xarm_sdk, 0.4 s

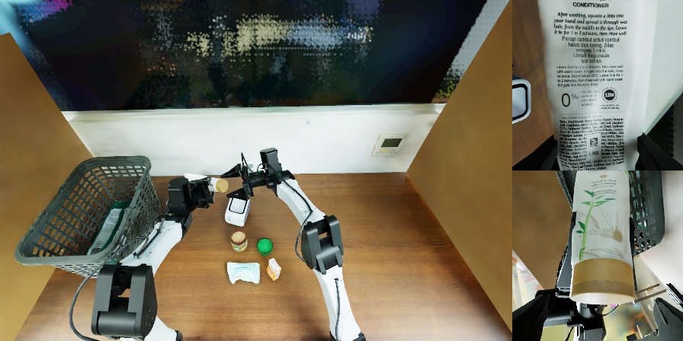R 471 110 266, -14 98 -14, -33 -18 -93, 75. L 502 178 242, 88 -33 -34, 40 14 91, 50. Camera -48 -7 894, 69 1 -73, 0 -100 -2
right.set_servo_cartesian([471.2, 110.0, 266.1, -98.5, 20.2, 5.1])
right.set_gripper_position(631)
left.set_servo_cartesian([501.8, 178.3, 241.5, 110.7, 14.6, 75.1])
left.set_gripper_position(419)

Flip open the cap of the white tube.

right.set_servo_cartesian([478.0, 111.6, 260.4, -99.1, 19.5, 4.1])
right.set_gripper_position(644)
left.set_servo_cartesian([501.6, 178.3, 241.6, 110.7, 14.6, 75.1])
left.set_gripper_position(327)
